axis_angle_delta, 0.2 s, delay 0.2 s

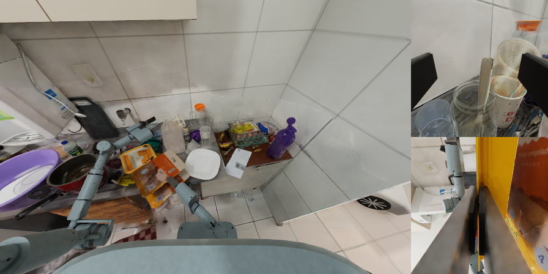R 362 181 123, 67 74 -7, -8 -2 -100, 2. L 731 325 192, 78 -62 -1, -62 -78 0, 87. Base. Camera 123 1 680, 69 0 -73, -1 -100 -1

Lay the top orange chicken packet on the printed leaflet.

right position: 3.4 -8.8 0.4; rotation: 0.86 0.51 0.05 5.3; gripper: 0.0
left position: 0.0 0.0 0.0; gripper: 8.8
base: 0.0 0.0 0.0
